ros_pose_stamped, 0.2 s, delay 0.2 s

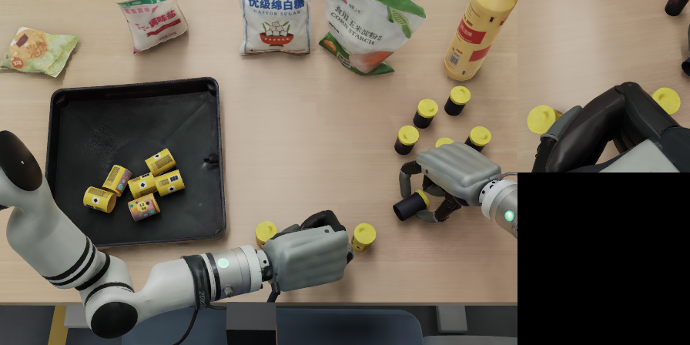R 312 -220 29, -28 52 -80, 88 48 0, 25, tips -19 96 119, -35 118 143, -32 75 86, -48 77 74, -62 75 62. L 256 -67 60, 57 -9 -81, -16 -99 0, 44, tips 4 90 125, 20 129 145, 21 76 82, 37 80 72, 54 79 61. Camera 6 -17 867, 39 3 -92, 2 -100 -3
right_pose: {position: {x: 0.3116, y: -0.2199, z: 0.0286}, orientation: {x: -0.487, y: -0.816, z: -0.160, w: 0.268}}
right_gripper: {position: 0.0255}
right_thumb: {thumb_x: -0.0189, thumb_y: 0.0959, thumb_z: 0.1188}
right_index: {index_x: -0.0349, index_y: 0.1180, index_z: 0.1431}
right_middle: {middle_x: -0.0320, middle_y: 0.0753, middle_z: 0.0857}
right_ring: {ring_x: -0.0475, ring_y: 0.0773, ring_z: 0.0737}
right_little: {little_x: -0.0624, little_y: 0.0752, little_z: 0.0622}
left_pose: {position: {x: 0.2556, y: -0.0674, z: 0.0604}, orientation: {x: 0.949, y: -0.077, z: 0.303, w: 0.025}}
left_gripper: {position: 0.0439}
left_thumb: {thumb_x: 0.0035, thumb_y: 0.0898, thumb_z: 0.1252}
left_index: {index_x: 0.0197, index_y: 0.1286, index_z: 0.1446}
left_middle: {middle_x: 0.0215, middle_y: 0.0759, middle_z: 0.0816}
left_ring: {ring_x: 0.0375, ring_y: 0.0804, ring_z: 0.0721}
left_little: {little_x: 0.0536, little_y: 0.0795, little_z: 0.0607}

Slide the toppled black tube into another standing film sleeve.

right_pose: {position: {x: 0.3127, y: -0.2210, z: 0.0427}, orientation: {x: -0.453, y: -0.868, z: -0.095, w: 0.181}}
right_gripper: {position: 0.0184}
right_thumb: {thumb_x: -0.0190, thumb_y: 0.0958, thumb_z: 0.1190}
left_pose: {position: {x: 0.2678, y: -0.0115, z: 0.0799}, orientation: {x: 0.957, y: 0.044, z: 0.286, w: -0.007}}
left_gripper: {position: 0.0497}
left_thumb: {thumb_x: 0.0034, thumb_y: 0.0902, thumb_z: 0.1248}
left_index: {index_x: 0.0198, index_y: 0.1281, index_z: 0.1446}
